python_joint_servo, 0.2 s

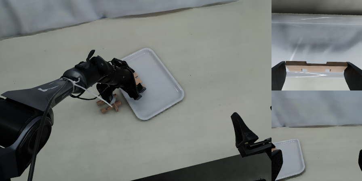R joints 5 0 0 1 13 2, 182 -277 223, 98 12 -18, 11 -99 -5, 99. L joints -29 129 -82 -52 27 -102, 401 -23 43, 23 -56 -80, 92 39 -1, 74. Camera 78 21 653, 42 -6 -90, -13 -99 0
right.servo_j([0.086, 0.000, -0.007, 0.025, 0.234, 0.037])
right.gripper.move(0.099)
left.servo_j([-0.502, 2.252, -1.428, -0.911, 0.476, -1.781])
left.gripper.move(0.074)

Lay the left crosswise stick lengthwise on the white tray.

left.servo_j([-0.507, 2.266, -1.438, -0.920, 0.469, -1.773])
left.gripper.move(0.063)
